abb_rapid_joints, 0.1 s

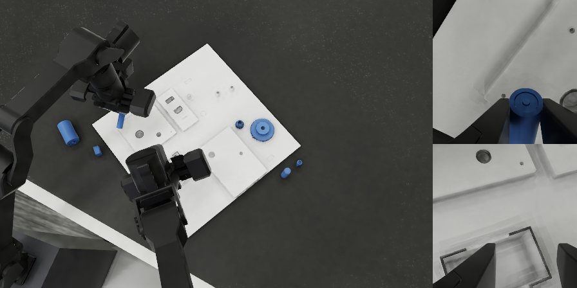R joints 41 94 56 -12 12 -5, 340 -4 85, 61 25 -76, 59 -78 22, 28. L joints -11 133 121 -83 4 -15, 420 157 75, -9 -6 -99, 7 -100 5, 12. Camera 185 -180 897, 27 11 -96, 34 -94 -1
T_ROB_R: MoveAbsJ [40.8,94.2,55.6,-12.0,12.0,-5.5], vmax, fine, tool0;
T_ROB_R: g_MoveTo 28.2;
T_ROB_L: MoveAbsJ [-10.7,132.7,121.2,-83.2,4.2,-14.6], vmax, fine, tool0;
T_ROB_L: g_MoveTo 11.5;

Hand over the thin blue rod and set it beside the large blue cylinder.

T_ROB_R: g_MoveTo 28.3;
T_ROB_L: MoveAbsJ [-8.1,132.7,119.7,-84.0,-2.0,-1.3], vmax, fine, tool0;
T_ROB_L: g_MoveTo 5.6;
